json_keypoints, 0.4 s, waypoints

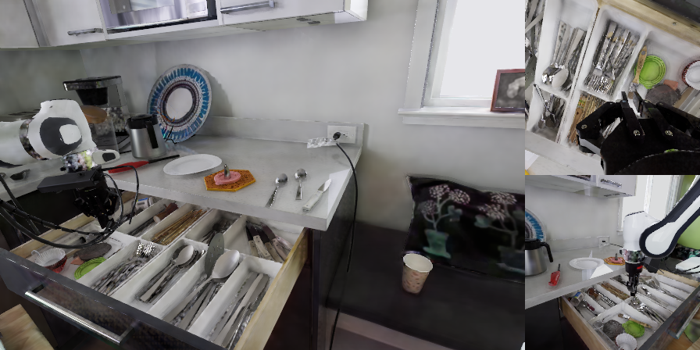R 371 186 -19, 2 -13 -99, -55 83 -12, 19. Camera 99 -603 399, 72 57 -39, 60 -80 -6
{"arm": {"points": [369.5, 201.6, 99.6, 382.2, 170.1, -17.1, 360.6, 202.5, -21.7]}}

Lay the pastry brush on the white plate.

{"arm": {"points": [334.2, 197.4, 35.9, 342.0, 180.1, -84.2, 325.9, 215.6, -84.0]}}
